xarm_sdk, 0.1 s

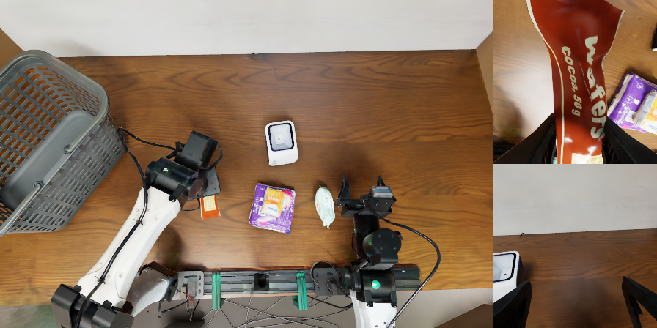R 242 -261 184, 99 -7 -9, -7 -100 2, 81. L 240 135 180, 20 -8 -98, 20 -97 12, 36. Camera 39 30 944, 32 0 -95, -2 -100 0
right.set_servo_cartesian([242.1, -261.0, 184.0, 166.1, -84.4, 10.1])
right.set_gripper_position(710)
left.set_servo_cartesian([239.5, 134.9, 179.8, 173.0, -10.4, 13.1])
left.set_gripper_position(320)

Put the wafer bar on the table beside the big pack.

right.set_gripper_position(706)
left.set_servo_cartesian([217.6, 102.2, 117.6, 175.7, -8.2, 5.5])
left.set_gripper_position(305)
